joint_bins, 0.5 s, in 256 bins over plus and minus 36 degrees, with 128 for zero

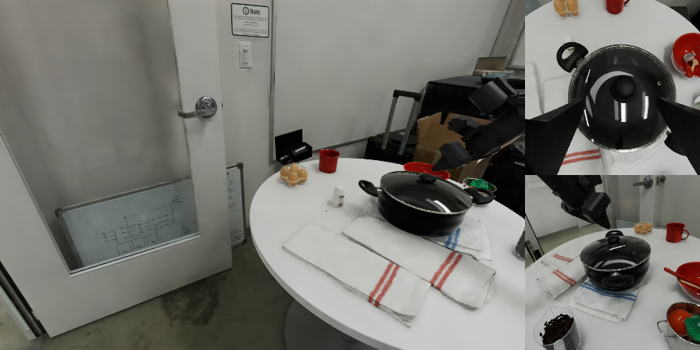R joints -7 128 103 -30 0 0, 561 -68 213, 56 -6 -83, -11 -99 0, 86. Camera 339 709 510, 72 -51 -47, -58 -82 1

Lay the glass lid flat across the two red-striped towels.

126 137 131 132 128 128 255
